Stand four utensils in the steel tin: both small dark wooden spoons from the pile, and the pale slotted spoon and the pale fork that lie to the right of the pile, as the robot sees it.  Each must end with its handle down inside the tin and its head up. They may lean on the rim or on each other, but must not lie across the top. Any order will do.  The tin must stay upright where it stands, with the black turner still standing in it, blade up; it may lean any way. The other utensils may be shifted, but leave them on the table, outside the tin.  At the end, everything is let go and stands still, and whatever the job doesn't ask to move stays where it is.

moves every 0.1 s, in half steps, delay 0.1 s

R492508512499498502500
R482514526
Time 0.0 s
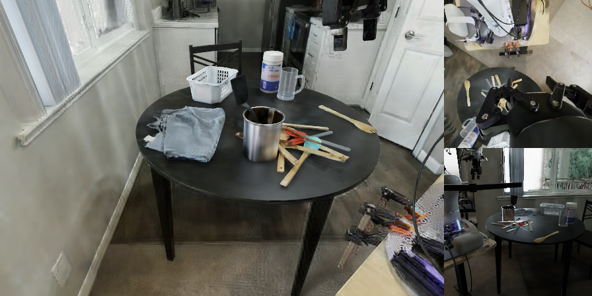C534 R563529373520597488419509442088e648446316

R469526549496496505500
R460536568494494507500
R459538580492492506500
R458540590492492506500
R459540594494490507500
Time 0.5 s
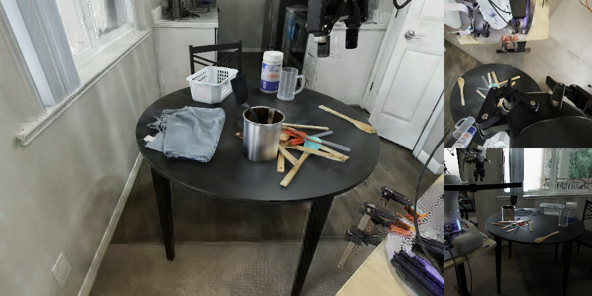C534 R557534380516598486420505441088e643445322

R458540596494490507500
R468528574495492505500
R472530575495492505491
R473532582496490505491
R472536590496490505493
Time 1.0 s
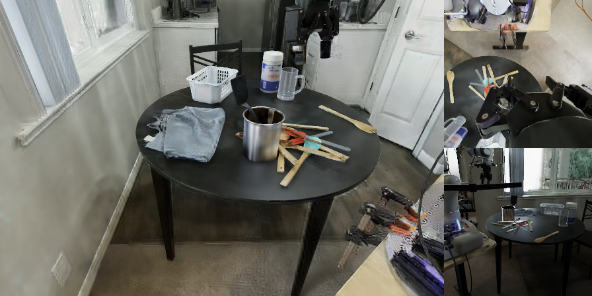C534 R551542394513598482422499437083e634444333

R480530576497492503500
R481534580496492505489
R482536584496490505489
R482540593496490507489
R486532577496492505500
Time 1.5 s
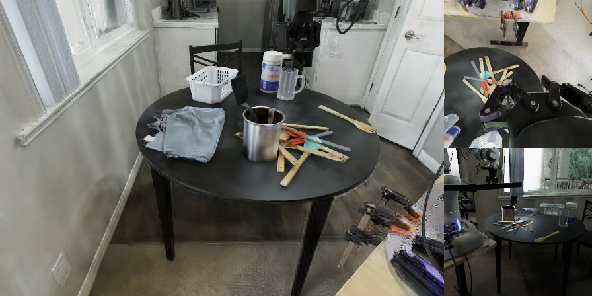C534 R547549406509598480425494435069e627445343

R487536582496492505489
R488536584496492505489
R488540592494490507488
R490534578496492505500
R491536581494492507488
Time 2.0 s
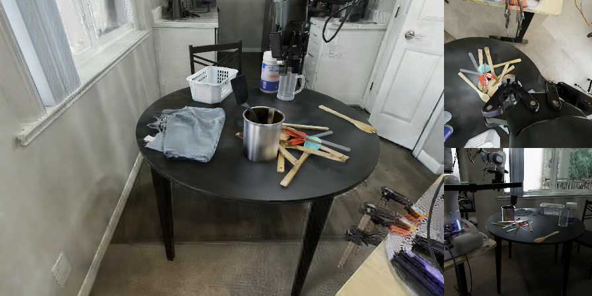C534 R546556421507597478428489432056e620449354

R490538585494492507488
R491542591493490509488
R491534576496492507500
R490538578493494509488
R490540580493494509488
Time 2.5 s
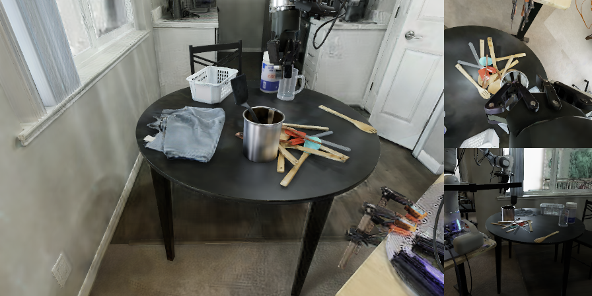C534 R546562433505597476431486429043e616453364

R489544588493492510490
R489536574493494510500
R491540576493494510491
R490542578493494510491
R490544585491492510492
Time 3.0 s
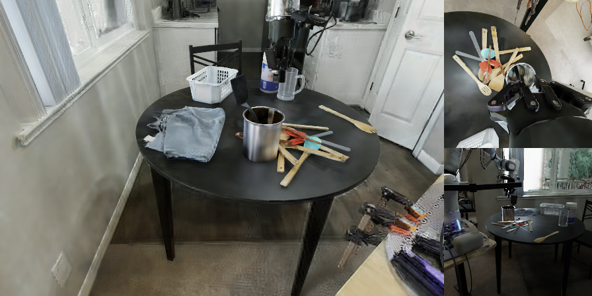C534 R546570446502596474434482427026e612460374

R490536570491494508500
R492542571491494510500
R492544571489492509500
R493548577489492509500
R495540563490492507500
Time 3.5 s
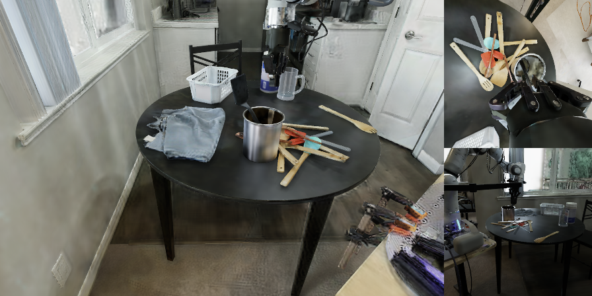C534 R545578459499596472438477425022e609469385

R492546564489492509500
R490554566489492509500
R488560571489492509500
R488550557491494510500
R485560552491494510500
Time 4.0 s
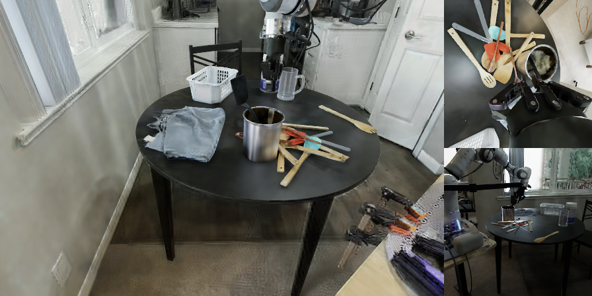C534 R545587470497595468441472424022e606481395

R481568545491492510500
R479576546488492511500
R482560534491494510500
R481560524491494510500
R482556513491494510500
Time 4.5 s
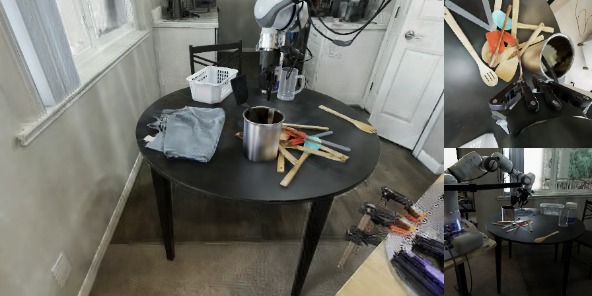C534 R543599477495594465445468423022e604496402

R480550505491494510500
R482546503491496510500
R485538502491496510500
R489528501493496509500
R492520500493496509500
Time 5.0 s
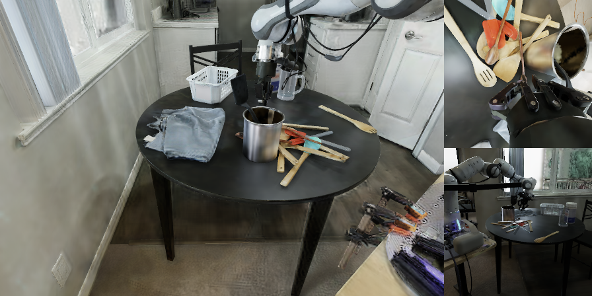C534 R540609478493593463448465422022e603506405

R492516498494498507500
R493514496494498507500
R493516494494498507500
R494518492494498507500
R496516493494498507500
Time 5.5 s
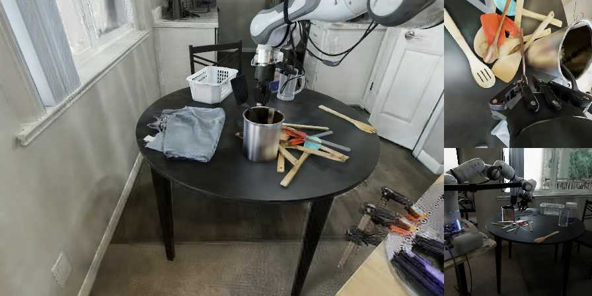C534 R539612478492592462450463422022e603510406

R497510497494498507500
R496506499496498505500
R496502499496500505500
R498500499496500505500
R498500499496500505500
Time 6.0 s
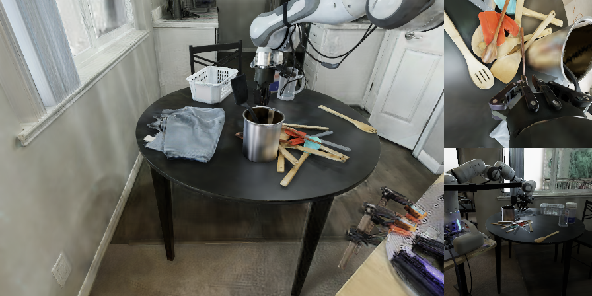C534 R539614477492592461450462422022e602511406

hold
hold
hold
hold
hold
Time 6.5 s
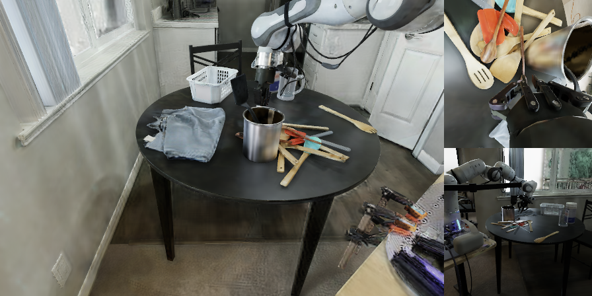C534 R539614478490591460451460422022e603512406

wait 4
R495512495
R490524491
R480548482499498502500
R473566478
R473574480
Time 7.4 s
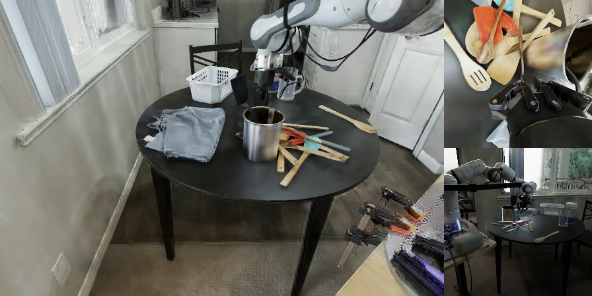C534 R538617475490590458452458423022e603514406

R475576485505500504500
R480568488505500504500
R486562490
R491550493
R491542493
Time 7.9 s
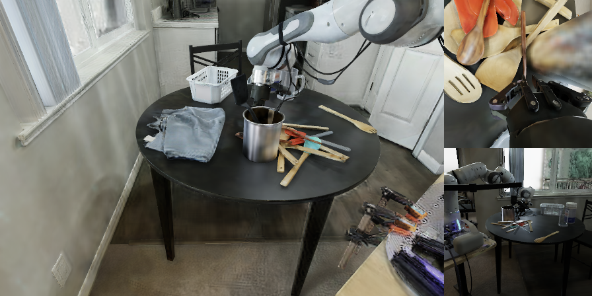C534 R535629471489590457453457423022e601520406

R493532496
R492526498
R492520500
R494516500
R493514502
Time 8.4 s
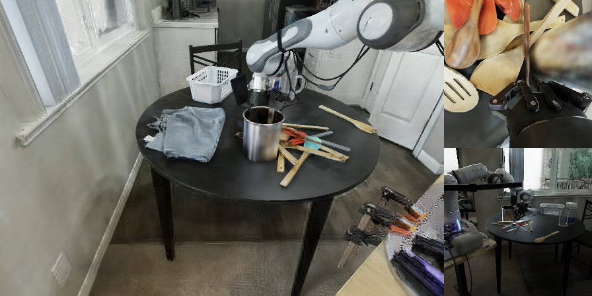C534 R535634470488590457453457423022e601522406

R493514502
R493514504504500499495
R493514504504500499495
R493512504506500500491
R495512505506500500495
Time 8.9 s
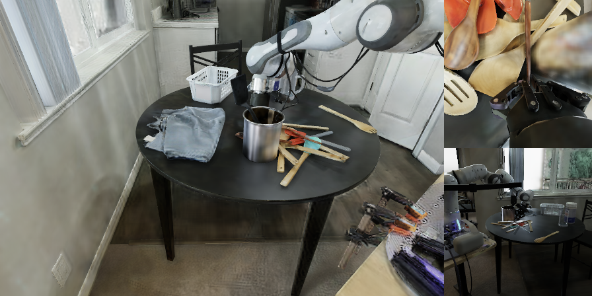C534 R535635470488590457453457423017e601523406

R494508507506500500484
R495508505504500499488
R495508505504500499489
R495508505504500499490
R496508505504500499490
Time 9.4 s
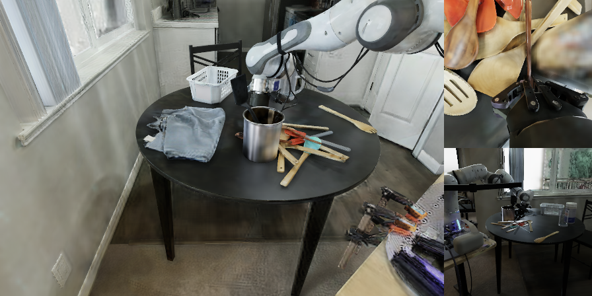C534 R534636470488590458453457423012e601523406

R497508503
R501508502
R504508501
R504508501
R506502502
R506496502
R508480502
R509464505
R512436510
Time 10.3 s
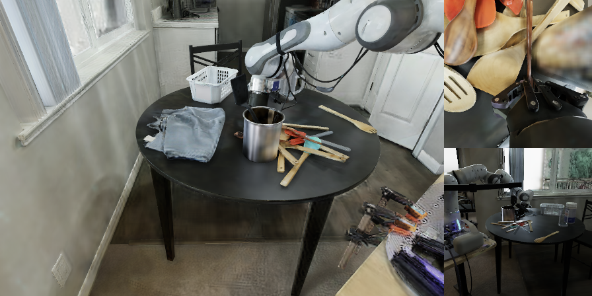C534 R533636471488591460453459422011e600522406

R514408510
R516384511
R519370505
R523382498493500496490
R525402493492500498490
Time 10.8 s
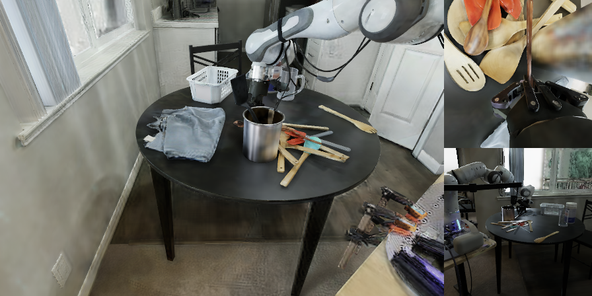C534 R533623476487592462454461420011e601518406

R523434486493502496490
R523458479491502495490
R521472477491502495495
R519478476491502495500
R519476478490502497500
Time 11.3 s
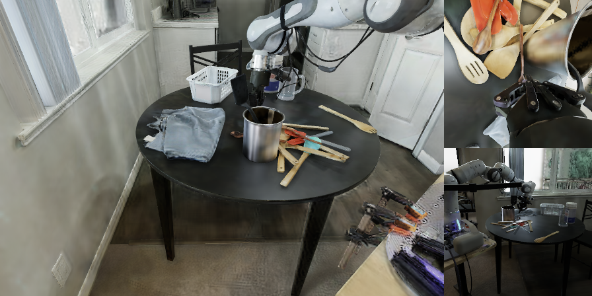C534 R533616477487592462454461420001e601513406

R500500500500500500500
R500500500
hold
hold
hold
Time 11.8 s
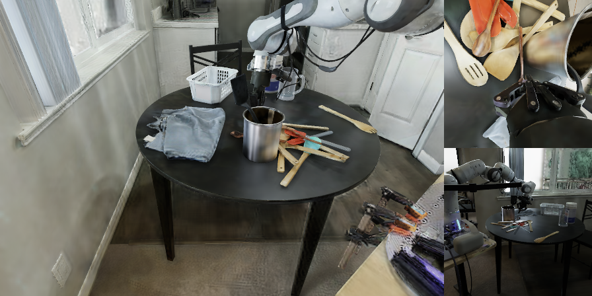C534 R534616476488591461454460421001e602513406

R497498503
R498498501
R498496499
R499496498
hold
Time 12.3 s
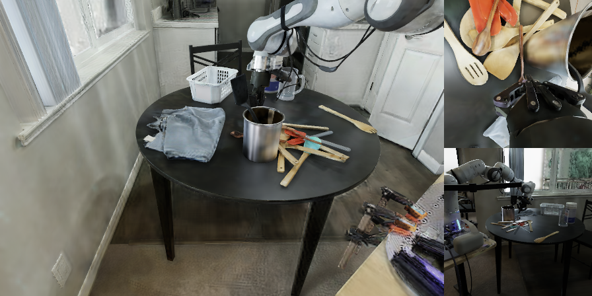C534 R534617476487592462454461420001e602512406

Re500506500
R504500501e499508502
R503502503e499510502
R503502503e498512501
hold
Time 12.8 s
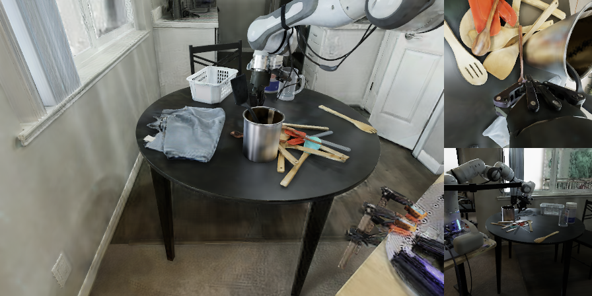C534 R534616476487592462454461420001e602512406

hold
hold
R498508499498500499514
R496514499498500501507
R490526497498502501513
R486536498
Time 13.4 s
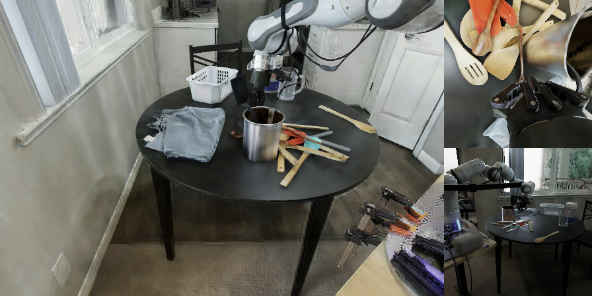C534 R534616476488592462454461420011e602512406

R480544498496504505513
R475548501498504506507
R470552502500504508506
R468554501500504508500
R470556498500504506500
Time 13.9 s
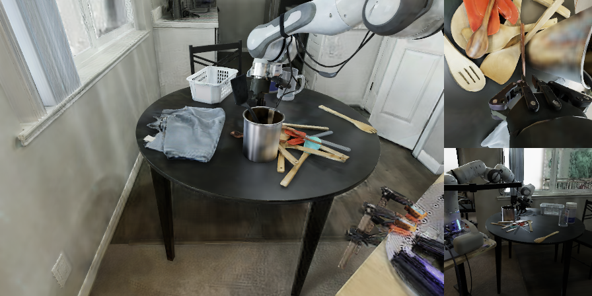C534 R534623474487591461453460421023e601515406

R470558496500504506500
R472552496500502506500
R471546498
R475536501
R476530504
